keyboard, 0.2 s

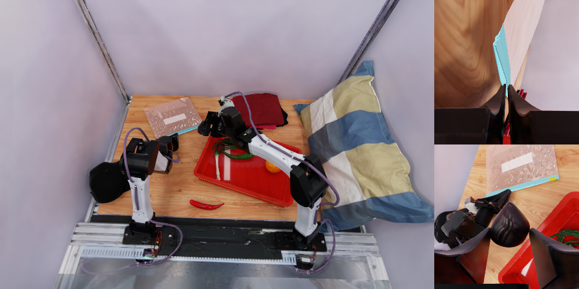R -37 792 574, -60 44 67, 77 53 35, 56. L -207 970 660, -12 39 91, -6 -92 38, 3. Camera 995, 1 85 53, 100 -1 0

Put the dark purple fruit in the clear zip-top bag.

R> x39 L> d1 r22 s1 i2 q1 l3 x3
